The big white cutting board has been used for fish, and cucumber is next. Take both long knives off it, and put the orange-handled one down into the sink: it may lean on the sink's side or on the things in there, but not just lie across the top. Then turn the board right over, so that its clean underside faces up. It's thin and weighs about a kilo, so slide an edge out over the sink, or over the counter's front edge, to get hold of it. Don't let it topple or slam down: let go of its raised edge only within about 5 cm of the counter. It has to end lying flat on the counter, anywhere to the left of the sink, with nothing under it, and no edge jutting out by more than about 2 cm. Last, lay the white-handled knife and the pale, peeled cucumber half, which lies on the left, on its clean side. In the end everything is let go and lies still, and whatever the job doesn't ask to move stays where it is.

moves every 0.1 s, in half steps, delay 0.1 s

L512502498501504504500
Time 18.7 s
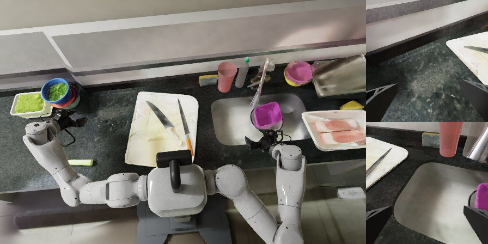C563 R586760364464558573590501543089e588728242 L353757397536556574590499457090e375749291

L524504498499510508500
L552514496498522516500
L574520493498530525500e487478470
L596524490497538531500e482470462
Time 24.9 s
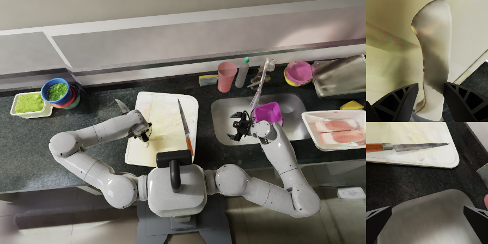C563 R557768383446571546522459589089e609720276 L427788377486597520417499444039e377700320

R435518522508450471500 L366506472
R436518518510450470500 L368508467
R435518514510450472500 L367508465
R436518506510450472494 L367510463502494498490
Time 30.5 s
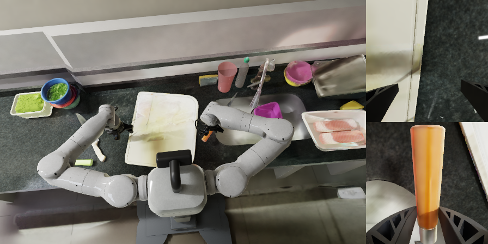C563 R540789387511599513421500561026e596705338 L408792382506599510400506496089e369709306

R607500522502560500490 L554518522495518497500
R609506512500560500490 L524506513498508500500
R610506508500560502490 L509502505
R611508501500558502490
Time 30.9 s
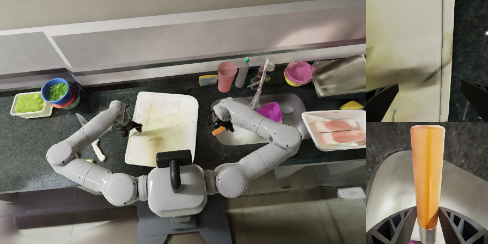C563 R561790391516598508453500588026e602705330 L418795386509599506401508507089e373709316

R613508499502560500490
R603508499500554500490e516502469
R591506500500546500490e511498476 Le502484502
R563502501502532500490 Le502482502
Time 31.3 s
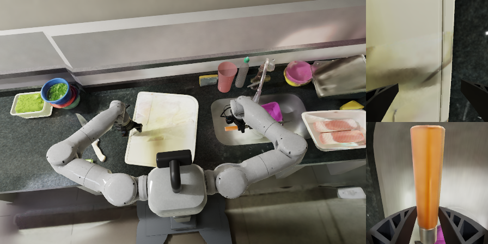C563 R583792390517598501491501600026e606708323 L418796386509599506401509506089e373709316

R538502500502520500490 L499494504
R516498502500510500490
R504498501
hold
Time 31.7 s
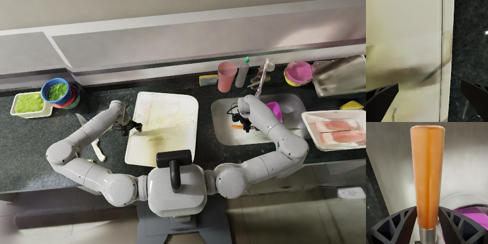C563 R590792390518598499504500600026e606708321 L418795386509599507401508507089e373708316

hold
hold
hold
hold
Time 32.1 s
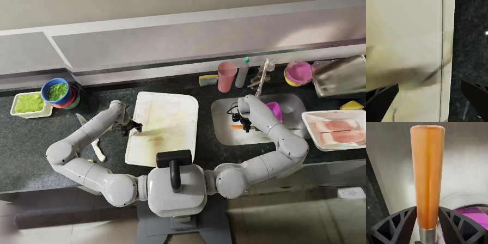C563 R590792390518598499504500600026e606708321 L418795386509599506401508506089e373707317

R500512502 L500506500
R500526502 L500512500
R504560501 L498522498
R506586501500502500490 L500528498
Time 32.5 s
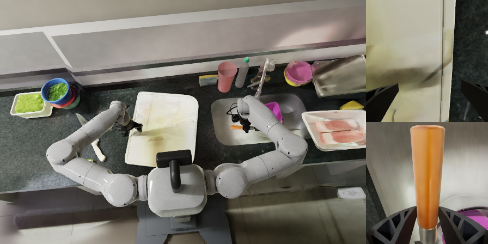C563 R590796391517598500504499600026e606709323 L418796387509599507401508507089e373708317

R508600497 L499526496
R508602499498504498490 L499522496
R508602499 L500518498
R508600501 L500516498e505490507
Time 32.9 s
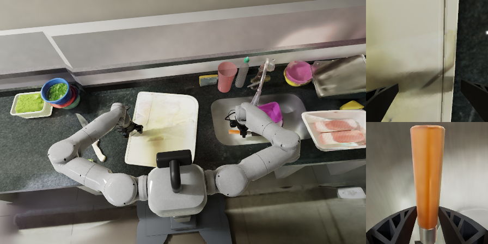C563 R591816392517599500506499600026e603712329 L418801386509599507401508507089e373709318

R506586501500502500490 L500512498e505486507
R504574501 L496504503
R502558500
R502548500
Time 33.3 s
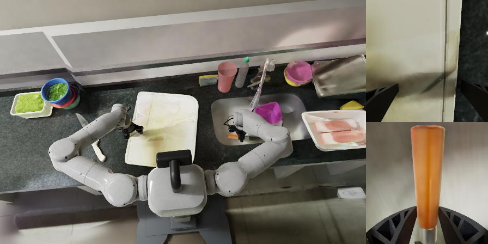C563 R592833392517599499508499600026e599718336 L418803386509599506401508507089e374708319

R502532502
R500522502
R498510502500500500523
R500502500500500500523 Le502488502
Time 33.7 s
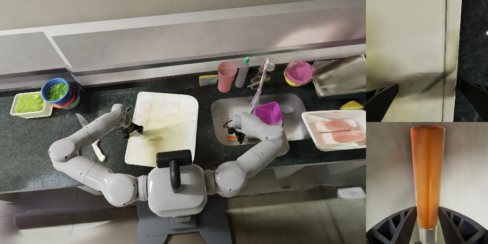C563 R592839392517598499508500600027e596721338 L418803386509599506401508507089e374708319

R500500502500500500520 Le502488502
hold
hold
hold
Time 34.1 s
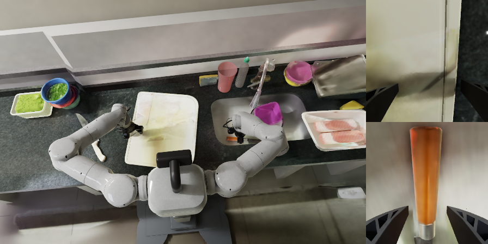C563 R592839392518598499508500600048e596721339 L418803386509599507401508507089e374706319

hold
hold
hold
hold
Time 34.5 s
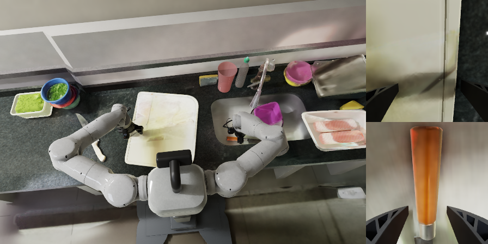C563 R592839392518598499508500600048e596721339 L418803386509599506401508506089e374706319

hold
L500504500
L500508500
L500506498
L500504498
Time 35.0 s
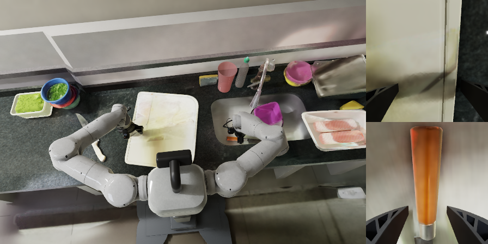C563 R592839392518598499508500600048e596721339 L418803386509599507401508507089e374706319

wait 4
R498482500502498502500 L502498498
R496464503502494502500 L502496498
R493424507507490503500 L506496499
R489394508511486506500 L512496498
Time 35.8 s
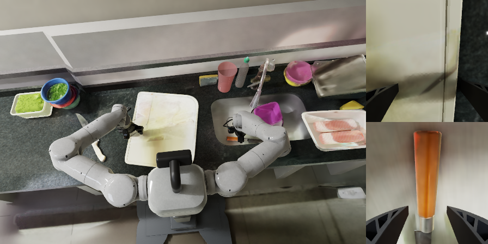C563 R591834392517599500504499600048e599718335 L418804386509599506401508506089e375706319

R485378510513484508500 L524498496
R485376506513484508500 L532498495
R479396509518478511500 L544498493e513484520
R475418510522474513500 L555498492e518482524
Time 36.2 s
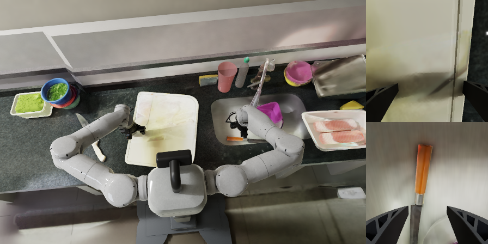C563 R588810394511599511492490599048e606713321 L422804386508599507400508506090e376706321

R470452502524466515500 L563496490
R464474503529460518500 L561498491
R465490497531460520500 L563498488
R465490499531460520500 L563498488
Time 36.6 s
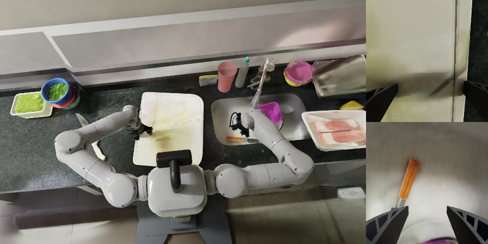C563 R582801395495595530468470590048e611718305 L433803384508599507400508505090e380703327

R465492497529458518500 L563498490
R467492499531458518500 L563498490
R467494497529460518500 L563498488
R469498495527460518500 L563500488e522512527
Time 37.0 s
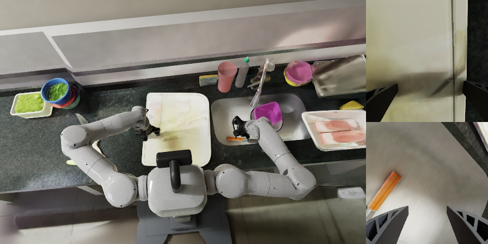C563 R574799395470584545447446566048e611724292 L444803383508599507400508506090e384703332

R469496497529460518500 L563500488e522514527
R471498494529460518500 L565500486
R471498496529458518500 L563500486
R471498498527458516500 L559498489
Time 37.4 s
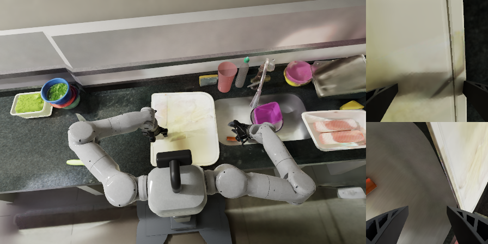C563 R566797395445568548440427533048e611726289 L456803381508599507400508506090e389704338

R471498498526460514500 L545498491
R469498497526460514500 L530498496
R479502497518472509500e501466562 L510482499
R490504498511482504500 L500464500
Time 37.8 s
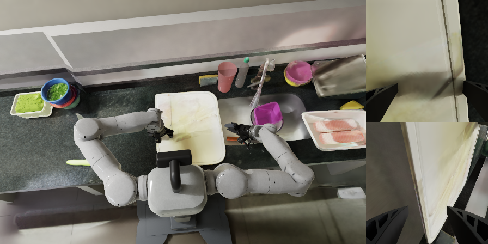C563 R560796394425551542444417501048e611723298 L463803380508599506401508506090e393704341

R494502499504490501500 L494452503e481490483
L491452505e481492483
L494472503
L498490502
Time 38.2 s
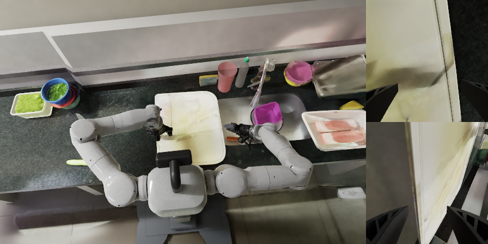C563 R559796394422549538446416495048e611719303 L462795380509599506401508507090e391702339

hold
hold
R490512500
R482522499
R467532497500498500500
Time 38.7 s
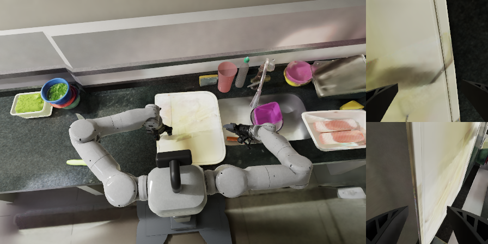C563 R558798394422549539445416495048e611719305 L462795380509599506401508507090e391702339

R455534495
R450534491
R454532491
R467522493
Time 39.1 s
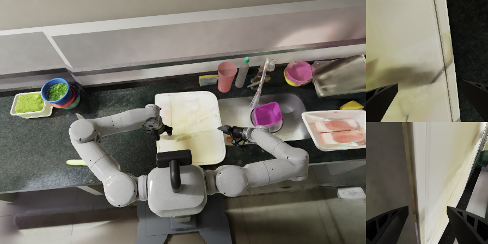C563 R550804394422549539446416495048e610717312 L462795380509599506401508507090e391702339

R477514493
R490506498500498500460
R496502499500498500460
R500500502500500500466
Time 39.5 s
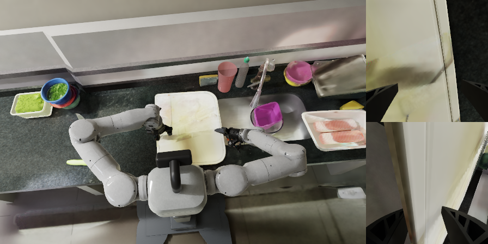C563 R546806393421549537446416494032e609717315 L462795380509599506401508507090e391702339

R500500502500500500472
R500500502500500500472
R500500502500500500472
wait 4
R502490500 L499488504
R502480500 L499474508502500498500
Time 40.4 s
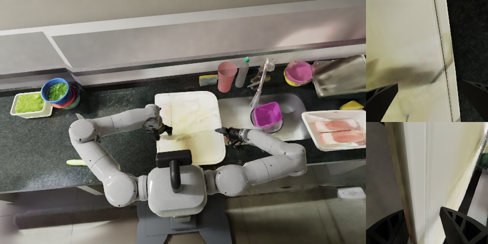C563 R546806393421549537446416495030e609717315 L462794380509599506401508507090e391702339

R500452502 L499446522506498497500
R496430503 L498426529508496499500
R493406507 L499412536510494499500
R489394508505502503475 L499410536510494497500e496476488
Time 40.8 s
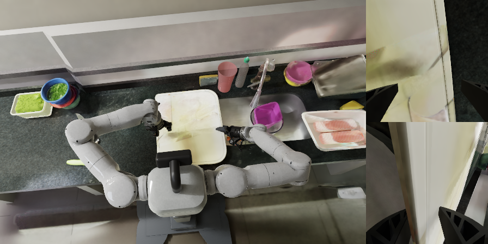C563 R546798392422551536445417496026e611719305 L462783383510599509401509505090e390697337

R485386508507502503477 L499408536510496497500e496478488
R483386507507500505479 L499410536508496497500
R482388505507500503482 L502408538508494499500
R484392504504500499484 L506408538510494499500
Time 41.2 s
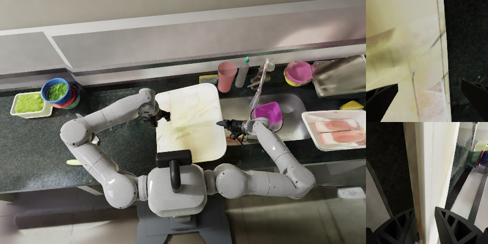C563 R544778392421550536445417496016e611724293 L461765390511598515401511501090e390692335

R484390502505500495486 L511408535510496499500
R486390502505500493488 L511410535510496499500
R492390503506500489489e502482502 L516410536510496499494
R499392504508498485491e504476512 L518412536508496499494e534446495
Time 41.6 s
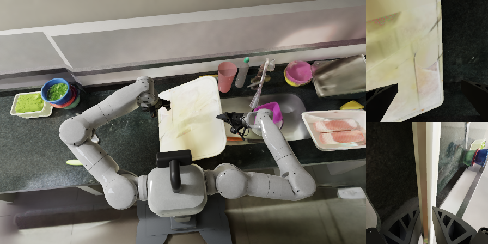C563 R541758392424553537441419496010e611725291 L463747397512597521401512498089e394685334

R503394504507498479492 L521412535508496499493e540442494
R505396503506498475493 L522410537510494499500
R507394503507498469494 L525412535510496499493
R509394505508498462495 L529414534508496499495
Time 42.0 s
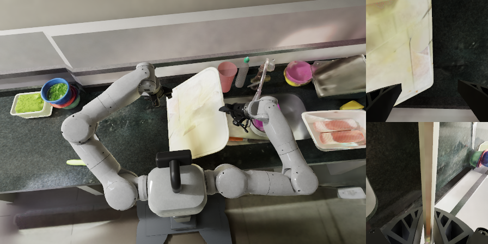C563 R543738392434565537429430494007e611719296 L467730404512596526401514495080e401675334

R501394506510500456495 L533414533508496499492e558450495
R495396505511500452495 L536416535508496499494e564448492
R457416498510498458495 L532414536510494500492
R424434495509498464494 L534416535510494499495
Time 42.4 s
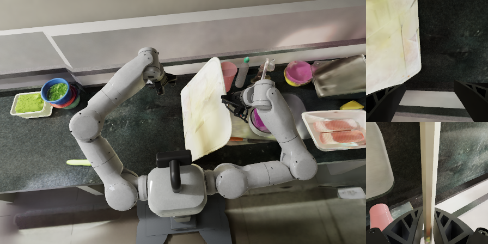C563 R543720393457581540410456493006e609709311 L473713410513594531402516493070e412667334

R407456490505496469495 L535418531508496499493
R405464488506496471496 L535422531508496499495e577474499
R405470488506496471496 L528444522506498499495e564476492
R403474488506496471496 L515462516
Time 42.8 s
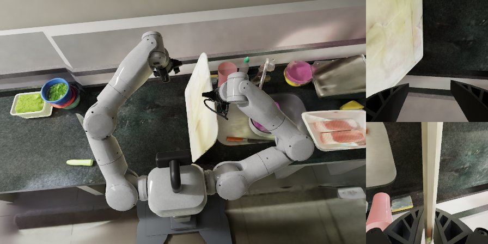C563 R525711391476587543403477491006e600691324 L480697416513592536402518491062e424663334

R403480490504498471496 L505482509
R403484490504500471496e396390524 L503496506
R401488491506500471496 L502502502e512484484
R402492493506498473496 Le515480481
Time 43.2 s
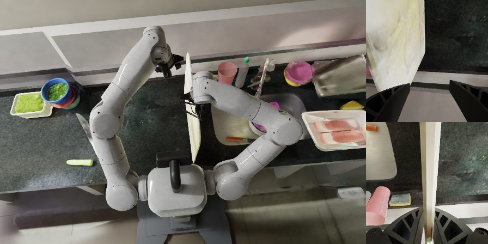C563 R506709389494590544400498490005e582670331 L481694418513592537402518491060e429661334

R412496495504498475496 L494496503
R422498494505500479496e389438486 L498498502
R447498496504500485496e419454476 L502502500
R467496499505500491496
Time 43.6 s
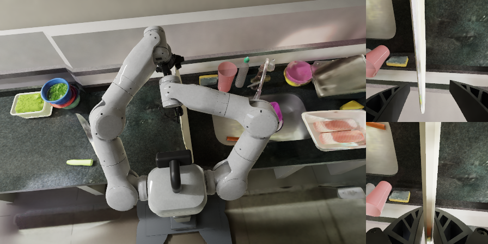C563 R489710387508589545402514489006e560658333 L481694418512592537402517490060e431659332

R488494504 Le510486484
R496492503e492490489 Le510488486
R501490504e496492488 L496496501
R501490504
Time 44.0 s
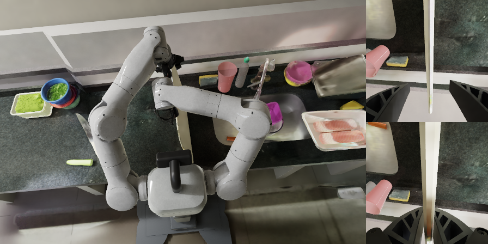C563 R487710386511588546402517490006e554655331 L481694418512592537402517490060e432658331

R501490504
R501490504
R501492504
R500494502
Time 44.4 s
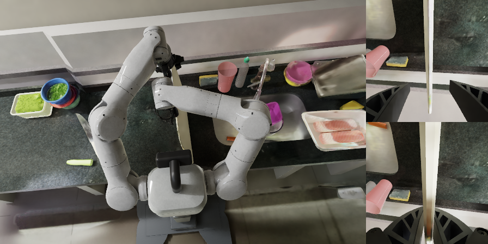C563 R487710387511588546402517490005e554654330 L481694418512592537402517490060e432658330

R500496502
hold
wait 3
L502514500
L504528499
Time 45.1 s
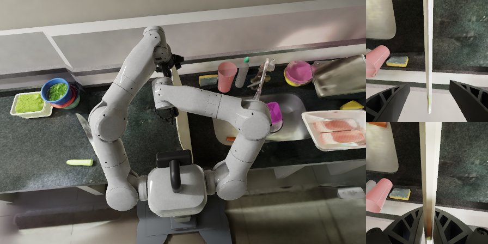C563 R487709387511588547402517490006e554654330 L481694418513592537402517490060e432658330

L502546500500498500487
L502552502500498500487
L502552500498500502484
L504548499498500500490
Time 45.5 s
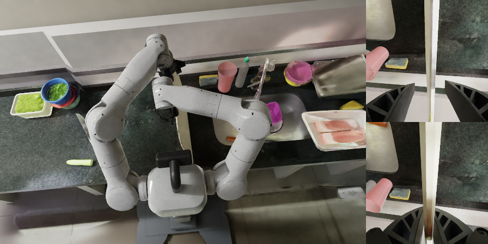C563 R487709387511588547402517490006e554654330 L483702418513592538402518490046e429658330

L502538500500500500491
L498526500
L498512500500500500463
L498504500498500500465
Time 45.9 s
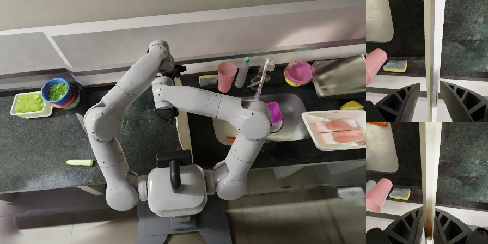C563 R487709387511588547402517490006e554654330 L483709418513592538402518491028e428658330

L498502500498498500479
L500502500500500500495
L500502500500500500495
L500502500500500500495
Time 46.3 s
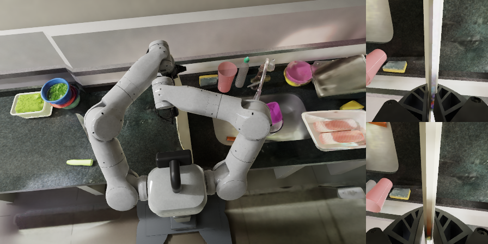C563 R487709387511588547402517490006e554654330 L483709418512592537402517490006e428658330

hold
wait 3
R500502498500500500538
R500502498500500500538
R500506498498500500528
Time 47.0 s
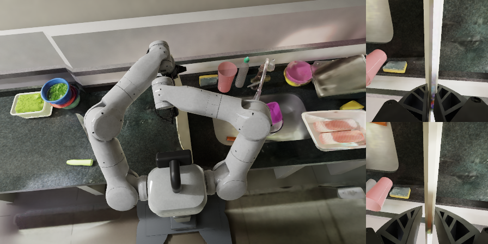C563 R487708387510587548402517490024e554654329 L483709418513592537402517490006e428659330

R500506498498500498508
R500506498
R500504500
hold
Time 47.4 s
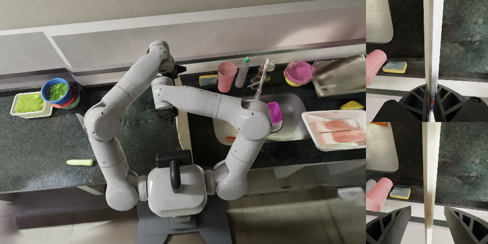C563 R487708387511587547402517490042e554654329 L483709418513592537402517490006e428659330

R497464480498500500511
R492426459500500500511
R529428479502500514511e536476430
R580456508501500522505e593504446
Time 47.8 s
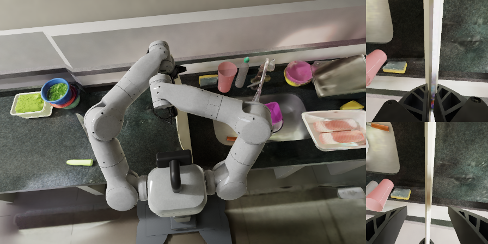C563 R486701382509588546402516489053e556652325 L483709418513592537402517490006e428659330

R624482530497504531505 L490500500501500496495
R631494535497502535500 L480502499501500494495
R635508534496502539500 L453508495500500488495
R632514531494502543500e631600460 L434514492501500482495
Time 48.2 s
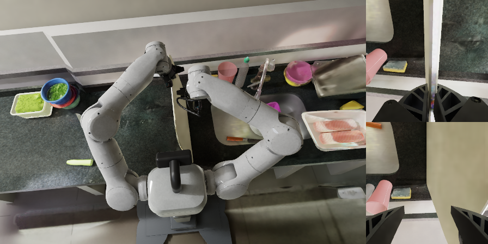C563 R509697388490589545401495489058e580661317 L480710418516591538403521490006e422659329

R631524527495502547500e619618456 L413522489502498475495
R635530526495502549500 L405528488502498471495e366552470
R627536523493500550500 L401534487502500471495e366572470
R623534522495502549500 L403540488501500469495
